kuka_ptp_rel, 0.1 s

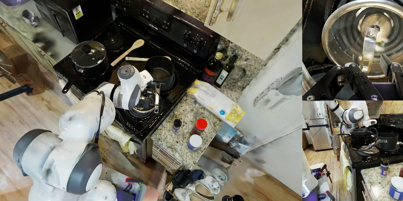R joints 11 -3 -11 -140 -10 151 -5, 537 -4 41, 24 -8 -97, -24 96 -13, 41. Camera 76 -239 1007, 42 17 -89, 39 -92 1

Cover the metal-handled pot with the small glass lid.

PTP_REL {A1 -0.04, A2 0.04, A3 0.06, A4 0.03, A5 -0.03, A6 0.08, A7 0.04}
GRIP(0.7)
